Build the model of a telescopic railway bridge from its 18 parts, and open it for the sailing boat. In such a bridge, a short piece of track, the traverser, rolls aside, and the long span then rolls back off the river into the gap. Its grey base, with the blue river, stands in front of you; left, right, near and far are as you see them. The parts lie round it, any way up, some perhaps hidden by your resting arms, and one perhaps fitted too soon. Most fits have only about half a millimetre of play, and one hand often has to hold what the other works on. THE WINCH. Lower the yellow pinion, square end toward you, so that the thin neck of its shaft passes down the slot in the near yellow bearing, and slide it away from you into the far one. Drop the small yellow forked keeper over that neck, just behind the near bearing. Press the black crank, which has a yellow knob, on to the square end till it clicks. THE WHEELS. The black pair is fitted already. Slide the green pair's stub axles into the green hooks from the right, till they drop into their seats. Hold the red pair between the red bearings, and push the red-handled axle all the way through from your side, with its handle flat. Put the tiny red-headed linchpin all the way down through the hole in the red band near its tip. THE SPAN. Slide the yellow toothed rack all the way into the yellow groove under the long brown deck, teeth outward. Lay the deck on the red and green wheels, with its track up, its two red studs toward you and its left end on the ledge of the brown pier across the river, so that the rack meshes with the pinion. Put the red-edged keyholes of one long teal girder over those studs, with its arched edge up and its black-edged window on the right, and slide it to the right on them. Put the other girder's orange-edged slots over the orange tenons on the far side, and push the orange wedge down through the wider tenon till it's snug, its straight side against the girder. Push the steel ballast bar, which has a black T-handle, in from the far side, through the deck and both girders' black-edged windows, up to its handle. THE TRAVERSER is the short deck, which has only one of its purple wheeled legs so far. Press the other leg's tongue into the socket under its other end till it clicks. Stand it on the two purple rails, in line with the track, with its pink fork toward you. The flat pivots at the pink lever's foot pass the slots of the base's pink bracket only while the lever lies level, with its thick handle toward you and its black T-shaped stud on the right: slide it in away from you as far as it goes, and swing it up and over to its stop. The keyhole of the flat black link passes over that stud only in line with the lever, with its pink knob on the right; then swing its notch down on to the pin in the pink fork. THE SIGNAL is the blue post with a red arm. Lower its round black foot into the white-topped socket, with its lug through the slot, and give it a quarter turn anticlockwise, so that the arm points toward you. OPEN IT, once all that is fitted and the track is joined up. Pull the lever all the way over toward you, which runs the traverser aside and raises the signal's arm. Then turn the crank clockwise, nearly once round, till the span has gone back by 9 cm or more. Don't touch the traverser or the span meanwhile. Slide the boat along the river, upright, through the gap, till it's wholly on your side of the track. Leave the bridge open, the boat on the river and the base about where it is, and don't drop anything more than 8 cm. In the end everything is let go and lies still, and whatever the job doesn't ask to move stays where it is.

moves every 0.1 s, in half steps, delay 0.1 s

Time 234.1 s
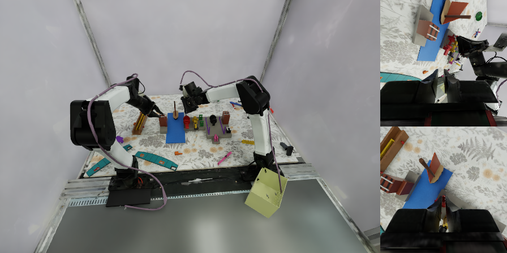C543 R495657453456565562583501556009 L463637420546575548562435543017

R505506497
R505506497
R505506497
R505506497
R505506497
R505506497
R505506497
R507502498
R506500500
R506500500
R506500500
R506500500
R506500500
R506500500
R504500498
R504500498
R503500497
R503500497
R503500497
R503500497
R503500497
R503500497
R503500497
hold
R503500497
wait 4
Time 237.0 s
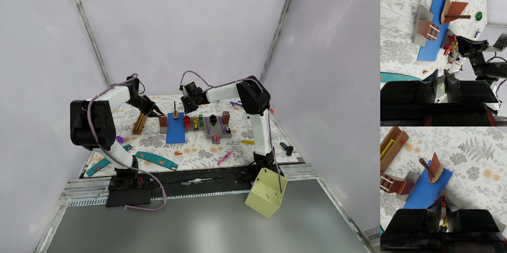C543 R495657453457565562583501556009 L463637420546575548562435543017

hold
R496492505
R496492505
R496492505
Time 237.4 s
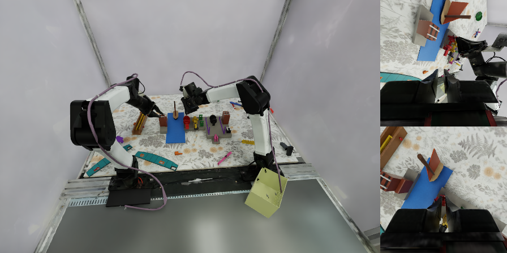C543 R496658452457567561583501556009 L463637420546575548562435543017

R496492505
R496492507
R497494510
R495494509
R495494509
R495494509
R495494509
R495494509
R495494509
R495494509
R496496507
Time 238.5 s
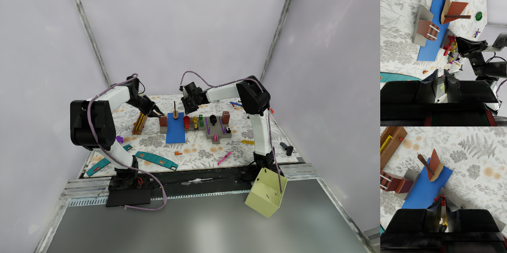C543 R495657452457567561583501556009 L463637420546575548562435543017

R495498506
R496500505
R496498505
R496498505
R496500505
R496500505
R496500505
R497498503
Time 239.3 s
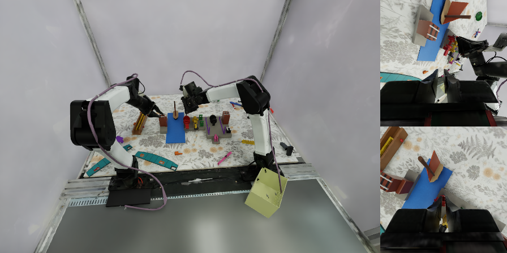C543 R495657453457566561583501556009 L463637420546575548562435543017

hold
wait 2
R500502503
R500504503
R502504501
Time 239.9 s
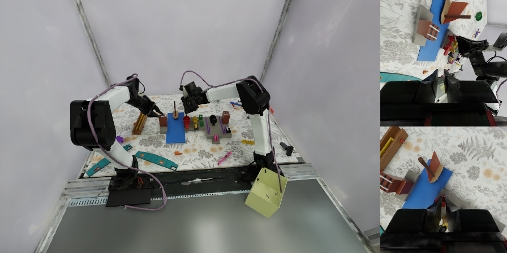C543 R495657453457566562582501557009 L463637420546575548562435543017

R500504500
R500504500
R501504498
R500504500
R501504498
R501504498
R500504500
R500504500
R500504500
R500504500
R501504498
R501504498
R500504500
R501504498
R501504498
R501504498
R501504498
R503504497
R503504497
R503502497
hold
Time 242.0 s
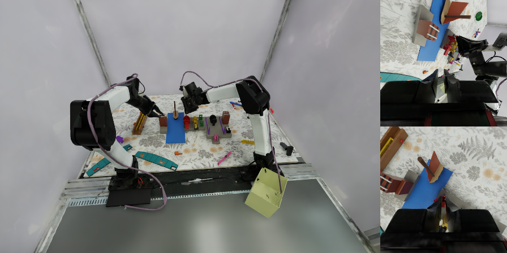C543 R495658453456565562582501557009 L463637420546575548562435543017

hold
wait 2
R501502498
R503504497
R504504498
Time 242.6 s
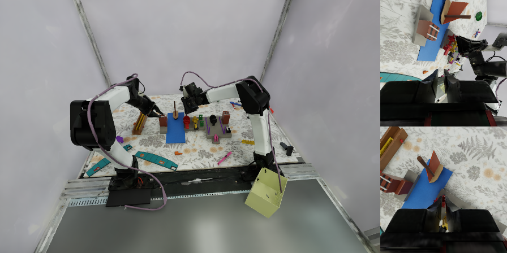C543 R495658453456565562582502557009 L463637420546575548562435543017

R503504500
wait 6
R501504498
R501508498
R501510498
R503514497
R501514498
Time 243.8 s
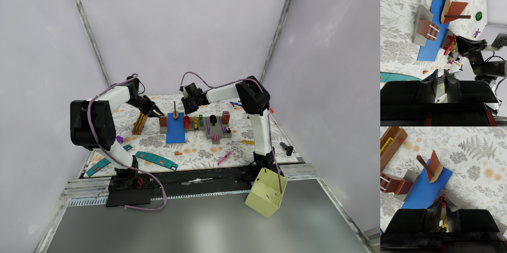C543 R495659453456565562582502557009 L463637420546575548562435543017

R501512498
R501510498
R501506498
R501508498
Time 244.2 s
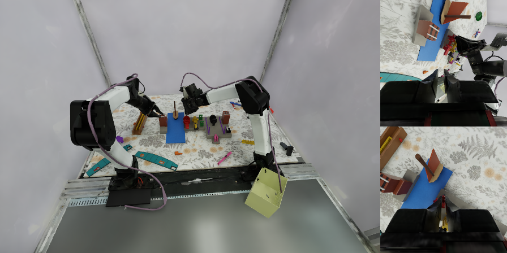C543 R495660453456565562582502557009 L463637420546575548562435543017

R501506498
R501506498
R501504498
hold
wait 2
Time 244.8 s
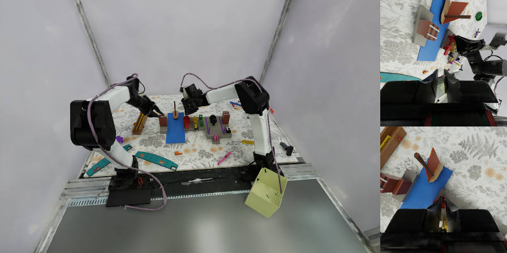C543 R495660453456565562582502557009 L463637420546575548562435543017

R501500498500500500517
R501500498500500500517
R501500498500500500516
hold
hold
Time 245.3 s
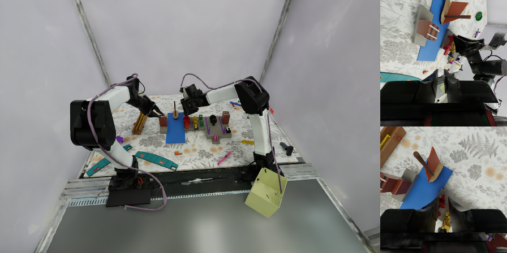C543 R495660453456565562582501557025 L463637420546575548562435543017

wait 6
R501490498
R503482500
R504466501
R506450502500502500500
R521444515499508502508
R533440529497514503508
R552442547499520504517
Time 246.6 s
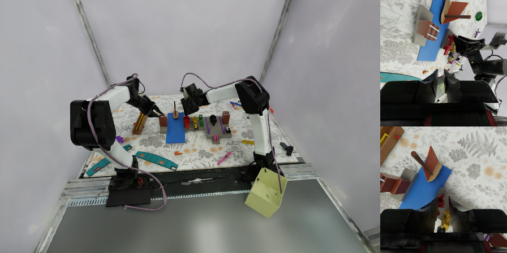C543 R498660454459567561584501555033 L463637420546575548562435543017

R561448561500524506512
R560452562503524505508
R572456575506528502514
R574464574503526500514
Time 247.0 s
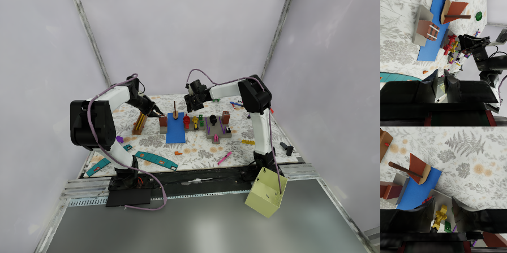C543 R507658462465568564589503546048 L463637420546575548562435543017

R565472566500524500510
R542478546500518500500
R543496545497516497514
R552512547494518495514
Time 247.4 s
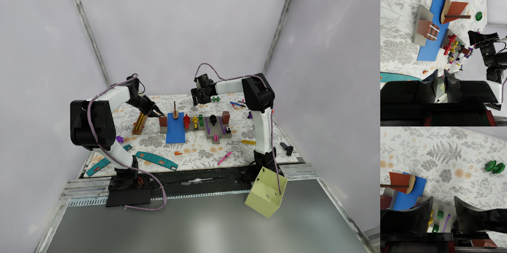C543 R516654471471566569593503537061 L463637420546575548562435543017

R563520559494520495510
R553514548495518496500
R555510550495518496514
R551508551495518496514
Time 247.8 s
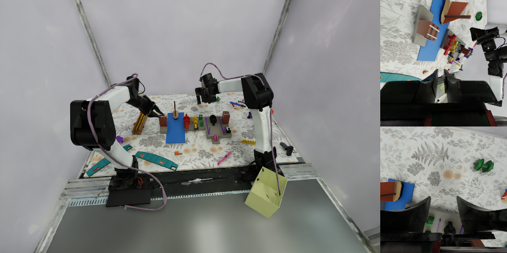C543 R526658479478569569596502528075 L463637420546575548562435543017

R556508561497518495510
R546508548497516495500
R556514548497518495500
R558514549497518495500
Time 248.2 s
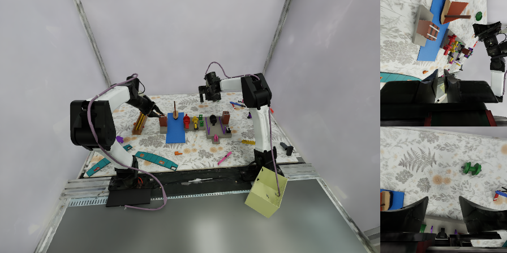C543 R534660486485570570598501520085 L463637420546575548562435543017

R563512562498518496500
R549508547498514496500
R553510546497514497500
R546508539497512497500
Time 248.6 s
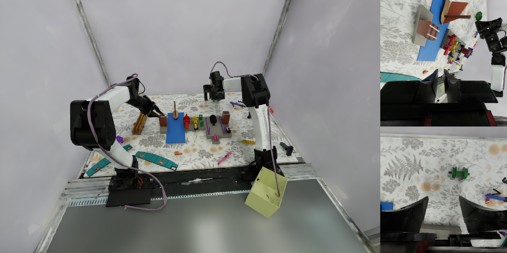C543 R543663494491570571599501512085 L463637420546575548562435543017

R540506545497512497500
R530508536497510497500
R529510530497508497500
R526510522497508497500
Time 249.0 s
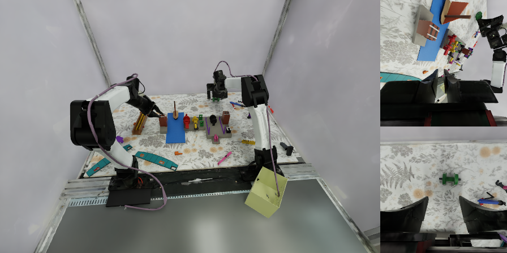C543 R548664500494570571600501508085 L463637420546575548562435543017

R519508521497506497500
R514504520
R513504519
R510502513
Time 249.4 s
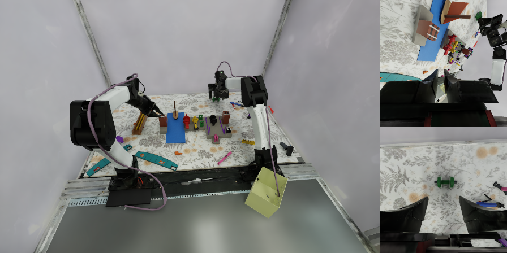C543 R550666503496570571600501506085 L463637420546575548562435543017

R507504514
R504506514
R501508514
R502506510
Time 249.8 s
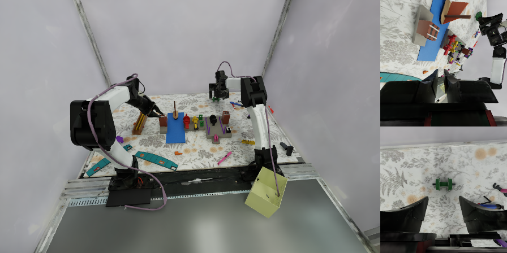C543 R551667505496570571600501505085 L463637420546575548562435543017

R502502507
R502498504
R500496506
R500496506
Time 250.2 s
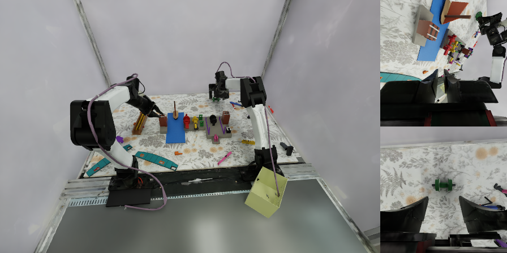C543 R551668505496570571600501505085 L463637420546575548562435543017

R500496506
R502498504
hold
R503504497
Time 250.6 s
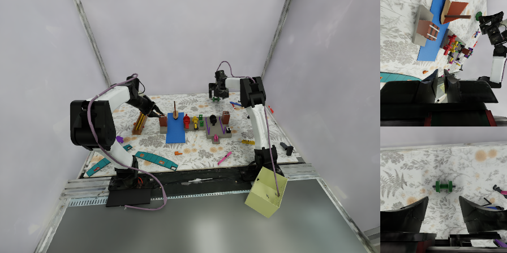C543 R551667506496570571600500505085 L463637420546575548562435543017

R501504498
hold
hold
R500496503
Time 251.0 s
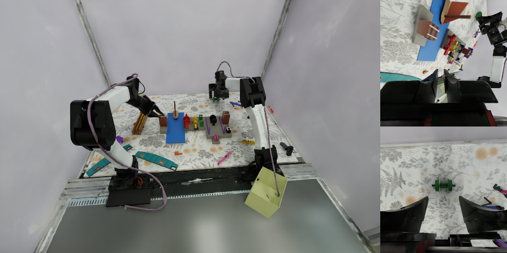C543 R551667505496571570600500505085 L463637420546575548562435543017

R500496503
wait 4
R500504506502502501500
R501510511
R499522523
R498528530
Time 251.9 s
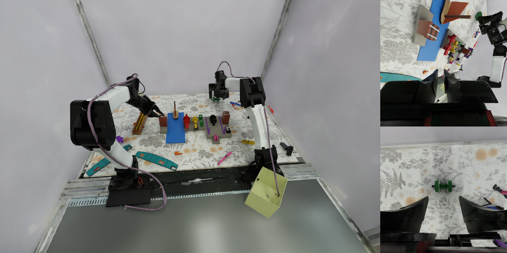C543 R551668507497571570600500505085 L463637420546575548562435543017

R498530530
R499520520500502503500
R498514517
R497508516
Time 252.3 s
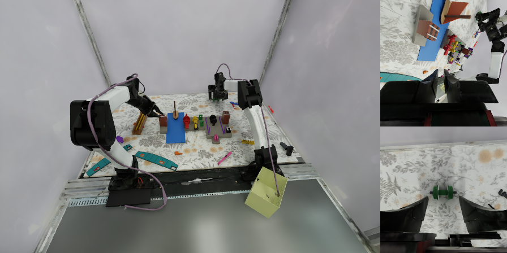C543 R551673511497571570600500504085 L463637420546575548562435543017

R497508516
R498516511
R499516504
R499516504
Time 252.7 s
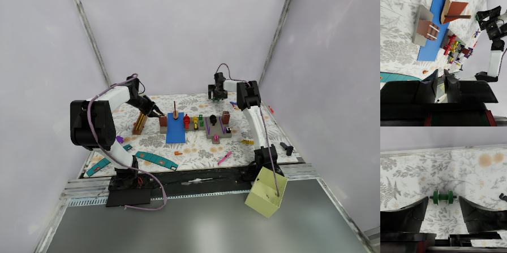C543 R551674513497570571600500504085 L463637420546575548562435543017

R498514506
R496510507
R497508503
R498508496
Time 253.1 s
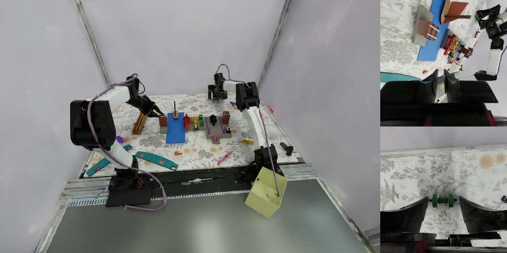C543 R551676515498570571600500503085 L463637420546575548562435543017

R497504495
R495502496
R497502497
R497502497
R497502497
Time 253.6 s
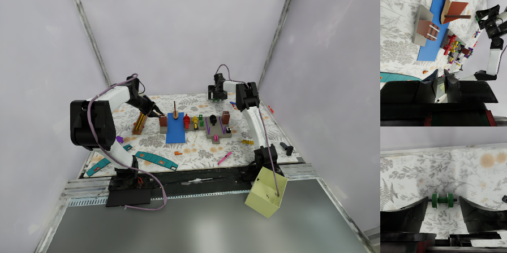C543 R551676514498571571600500503085 L463637420546575548562435543017

R496502499
hold
R497500500500500500495
R498500499500500500495
R498500499500500500493
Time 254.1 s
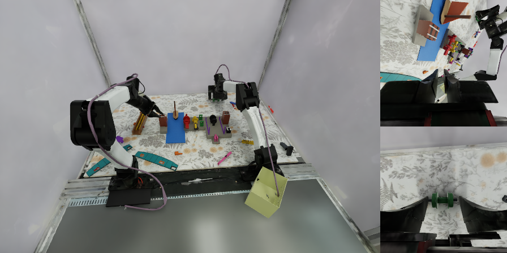C543 R551676514498571571600500503081 L463637420546575548562435543017

R497500500500500500493
R497500500500500500493
R498500499500500500493
R500500500500500500493
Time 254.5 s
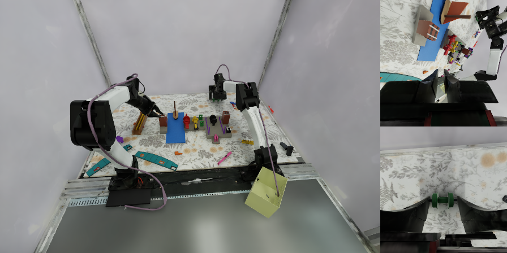C543 R551676514497571571600500504073 L463637420546575548562435543017

R500500500500500500493
R500500500500500500493
R498500499500500500495
R500500500500500500506
